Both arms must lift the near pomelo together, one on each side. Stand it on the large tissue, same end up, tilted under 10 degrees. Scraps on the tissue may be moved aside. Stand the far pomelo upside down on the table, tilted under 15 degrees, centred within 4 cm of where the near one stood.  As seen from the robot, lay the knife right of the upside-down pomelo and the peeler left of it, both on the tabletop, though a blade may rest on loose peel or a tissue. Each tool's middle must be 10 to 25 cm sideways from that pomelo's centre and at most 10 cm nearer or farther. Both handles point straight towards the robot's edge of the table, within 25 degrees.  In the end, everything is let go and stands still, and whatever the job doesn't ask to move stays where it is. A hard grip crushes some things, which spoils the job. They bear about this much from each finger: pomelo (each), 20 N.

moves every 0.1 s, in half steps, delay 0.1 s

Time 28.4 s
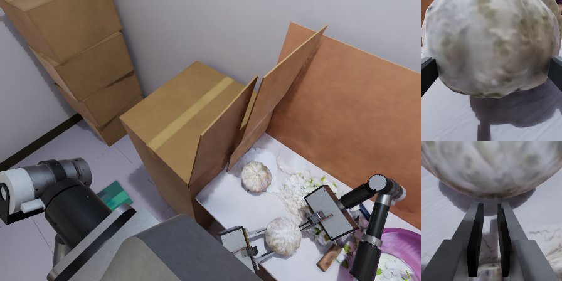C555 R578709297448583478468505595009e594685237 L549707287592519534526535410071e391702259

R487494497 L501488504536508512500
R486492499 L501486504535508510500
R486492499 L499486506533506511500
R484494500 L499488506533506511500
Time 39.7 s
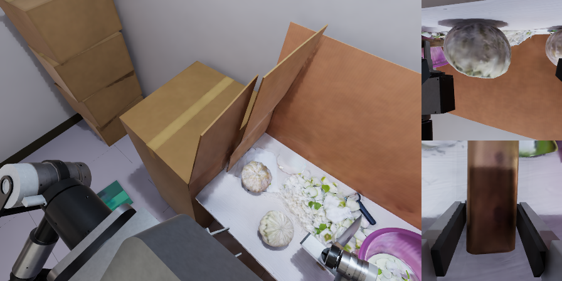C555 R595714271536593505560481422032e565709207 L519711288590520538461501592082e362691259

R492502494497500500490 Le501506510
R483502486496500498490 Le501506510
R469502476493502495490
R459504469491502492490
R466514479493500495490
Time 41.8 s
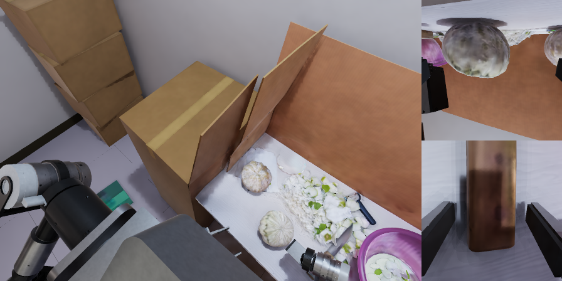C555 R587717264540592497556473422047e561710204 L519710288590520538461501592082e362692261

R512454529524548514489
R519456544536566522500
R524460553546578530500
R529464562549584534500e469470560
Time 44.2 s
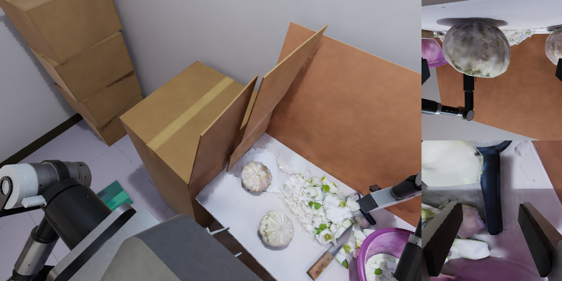C555 R648706314513599507595485527037e614673234 L519710288590520538461501592082e362692261

R519518492502486514500e502498499
R507508499501494507500e493502504
hold
hold
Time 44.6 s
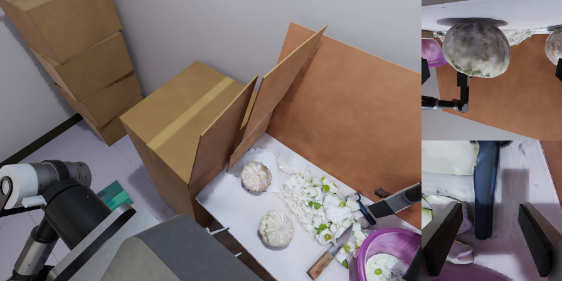C555 R652709313503600509593493537037e616672233 L519710288590520538461501592082e362692262

hold
hold
R500510500500504500500 Le499504508
R500518500500506500500 Le501504510
R499532498500510500500
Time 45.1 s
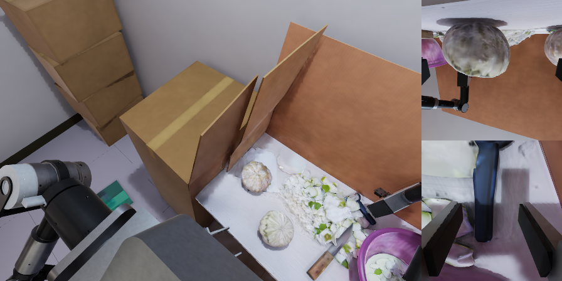C555 R652709314503599509593493535037e615673233 L519710288590520538461501592082e362693262

R500542500500514500500
R497540500500508500500
R497532500500504500500e480516501
R499526498e481512503
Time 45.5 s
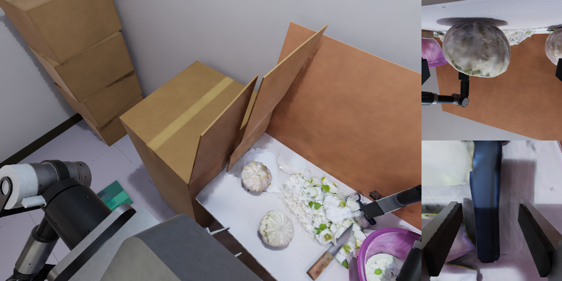C555 R651717314504599509596493528037e613676232 L519710288590520538461501592082e362693262

R497520503
R498510501500500500473
R499502498500500500473
R500500500500500500488
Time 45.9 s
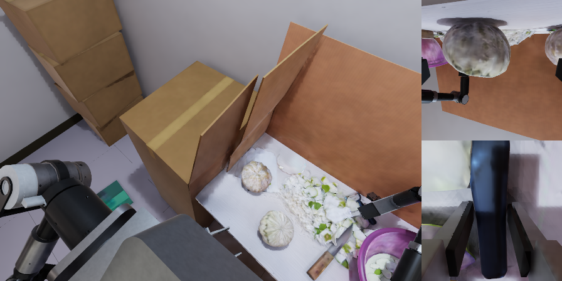C555 R651720314504599509596493528023e611677232 L519710288590520538461501592082e362693263

R500502500500500500488
R500500500500500500488
R499488498
R496476498
R494472499
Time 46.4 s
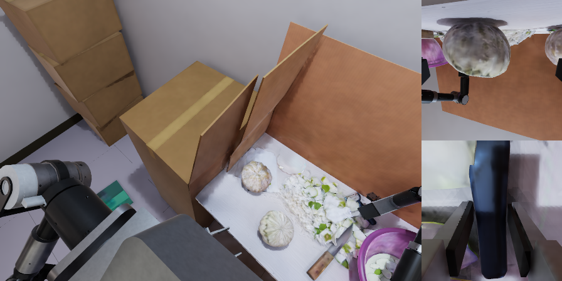C555 R651719313504600509596494528022e611677232 L519710288590520538461501592082e362693263

R494472499
R497484500
R501494502
hold
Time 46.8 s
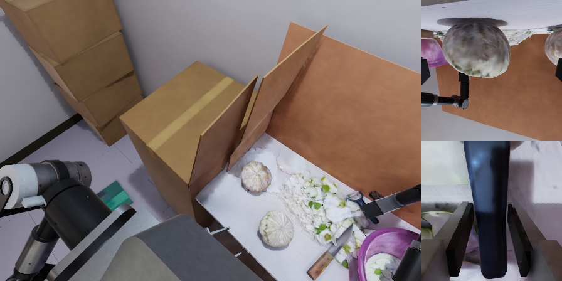C555 R650715313504599509596493528022e611676233 L519710288590520538461501592082e362693263

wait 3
R496488498498500501490
R493478498498502504490
R478458502498510510490
R464442504497516513490
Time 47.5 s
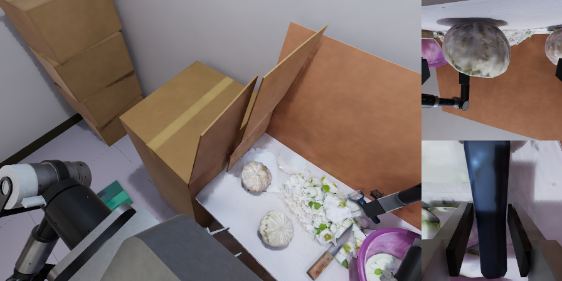C555 R649712313502600507597496526022e612675235 L519710288590520538461501592082e362693263

R439430514501530520490
R419426518503542526490
R400432524509550529490e439498543
R390440527511556532490e421512540
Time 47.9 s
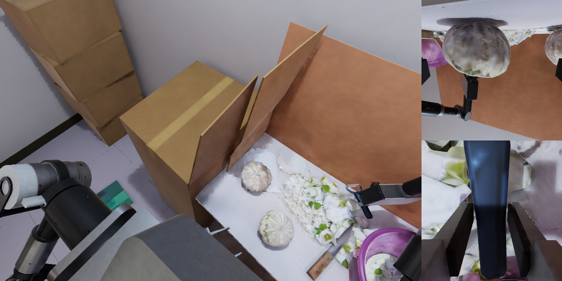C555 R634697315488599510599512500022e607671242 L519710288590520538461501592082e362693263

R380448528514556535490
R378454526514554532490
R375462519516552531490
R372466513517550530490
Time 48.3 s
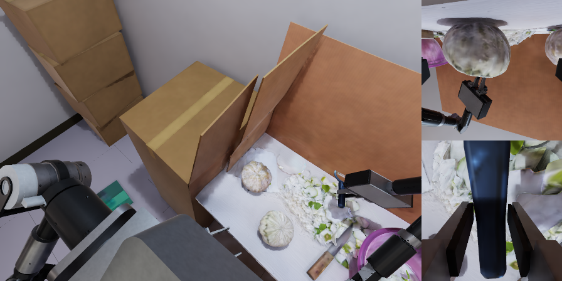C555 R610686321473592528585537462022e588676248 L519710288590520538461501592082e362693263

R370474504519542529490
R368482495519536526490e386554470
R369496484515526518490e398556453
R374508475511516509490
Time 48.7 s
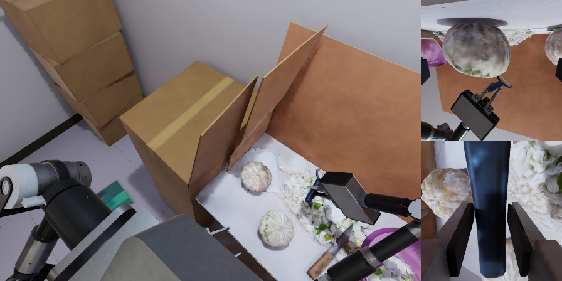C555 R583681321468581549561557445022e564685245 L519710288590520538461501592082e362693263

R373520473503508500490
R373530470496502495490e434540443
R377542475487496487490e469534453
R384554477478494480490
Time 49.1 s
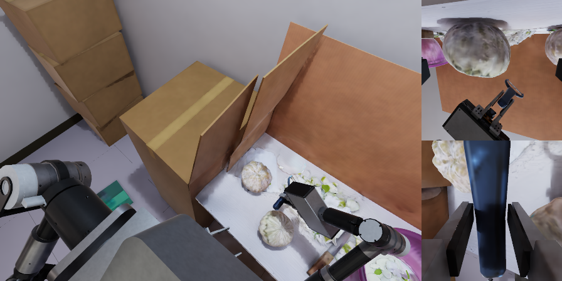C555 R557685315471581551558557442022e546694235 L519710288590520538461501592082e362693263

R389562483469492476490
R392570486465490474490e498498507
R410576492468492474490e515498511
R432582494468494474490
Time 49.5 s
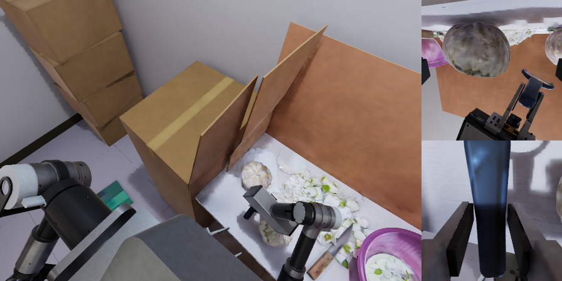C555 R534699312484594530569532435022e542695232 L519710288590520538461501592082e362693263

R454572494476496481490
R467560499485498489490e518500506
R483548498489500493490e535504505
R497536500494500492490
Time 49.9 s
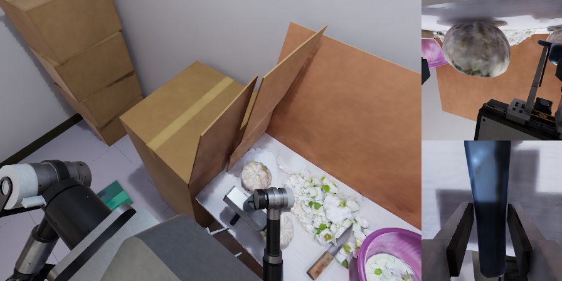C555 R525714311495599514573514433022e544695233 L519710288590520538461501592082e362693263

R500528500
R499526498496500498490e528504500
R502516499497500500516e528500505
R507504502500500497516
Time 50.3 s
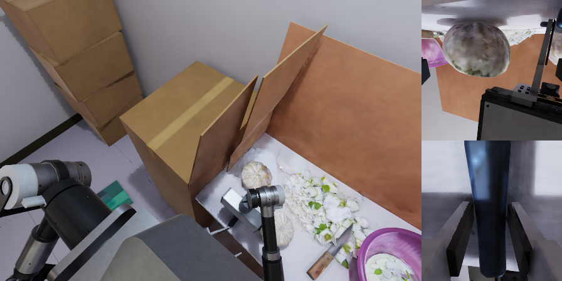C555 R524719311497599511573510432027e548696234 L519710288590520538461501592081e362693263

R500500500500500500507
hold
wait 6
R500486500
R500474500
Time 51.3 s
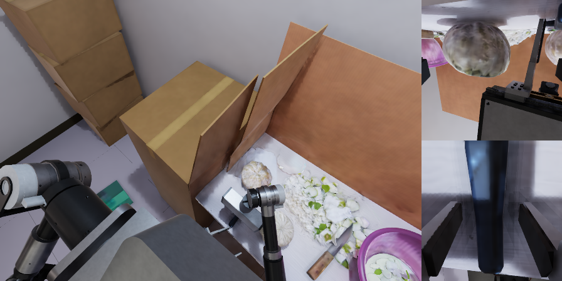C555 R525719311498599511573509432038e549695235 L519710288590520538461501592081e362693263

R501448502
R501428502e530468545
R516408500505500503500e545466548
R537398495508500506500
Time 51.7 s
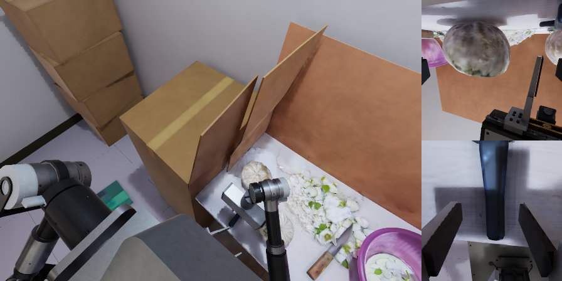C555 R525707310496599511573511432038e552691240 L519710288590520538461501592081e362693263

R546414493512500511500
R549434490513500513500
R541458489508500509500e555494506
R527472495505500506500e555492506
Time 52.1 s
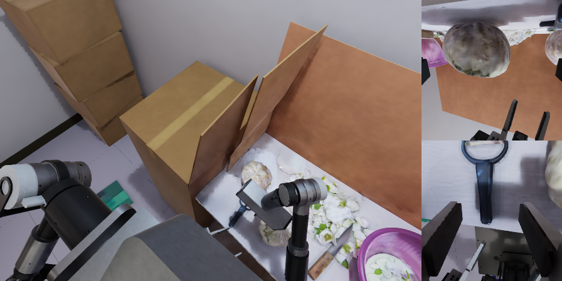C555 R533691308489598519572521434038e559688244 L519710288590520538461501592081e362693263

R517488499
R506496501
hold
hold
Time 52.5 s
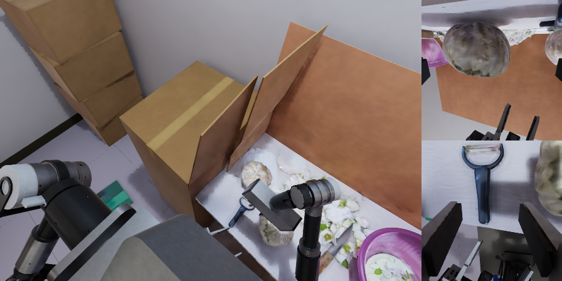C555 R536688308487597520571523434038e565687245 L519710288590520538461501592081e362693263

hold
hold
hold
hold
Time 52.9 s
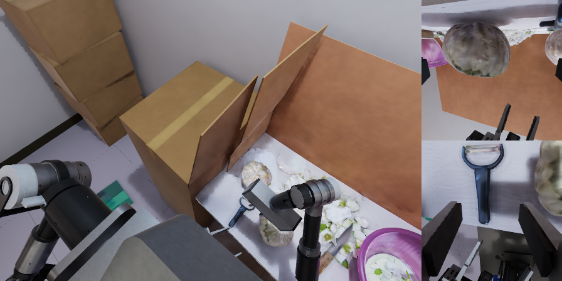C555 R536688308487597520571523434038e565687245 L519710288590520538461501592081e362693263

hold
hold
hold
hold
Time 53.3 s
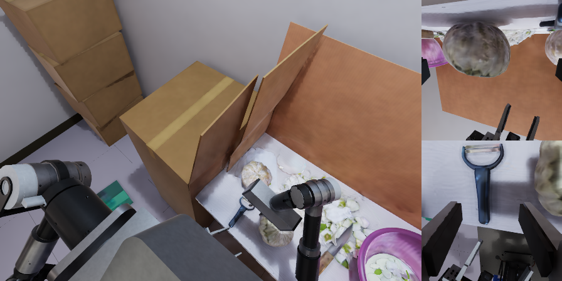C555 R536688308487597520571523434038e565687245 L519710288590520538461501592081e362693263

hold
hold
hold
hold
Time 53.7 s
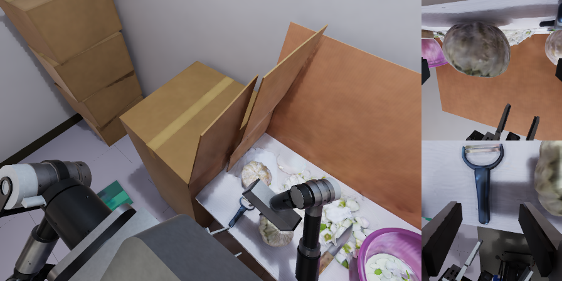C555 R536688308487597520571523434038e565687245 L519710288590520538461501592081e362693263

done
